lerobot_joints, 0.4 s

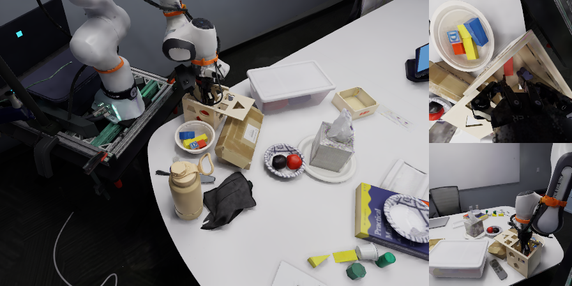R joints 11 -3 14 -169 1 168 -21, 299 135 80, 1 -1 -100, -70 71 -1, 41. Camera 662 -571 834, -26 56 -79, 91 42 0
{"j1.pos": 11.4, "j2.pos": -2.6, "j3.pos": 13.8, "j4.pos": -169.1, "j5.pos": 0.8, "j6.pos": 168.2, "j7.pos": -21.4, "grip.pos": 47}

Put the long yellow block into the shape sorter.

{"j1.pos": 14.7, "j2.pos": -21.5, "j3.pos": 11.9, "j4.pos": -170.7, "j5.pos": 9.8, "j6.pos": 152.0, "j7.pos": -29.5, "grip.pos": 47}
